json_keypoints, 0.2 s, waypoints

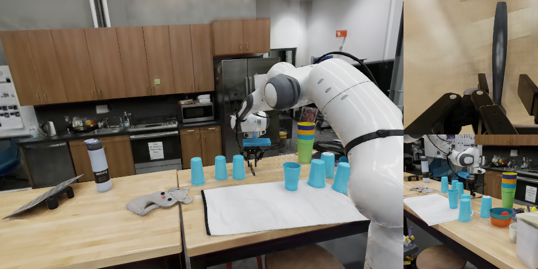R 717 -73 33, 1 2 -100, 37 93 2, 36. Camera -204 439 494, 94 -24 -25, -27 -96 -9
{"arm": {"points": [716.5, -75.8, 153.4, 706.8, -99.4, 32.8, 727.5, -47.3, 34.0]}}

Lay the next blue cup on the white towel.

{"arm": {"points": [714.5, -81.1, 182.8, 689.0, -94.6, 61.7, 723.5, -38.4, 66.2]}}
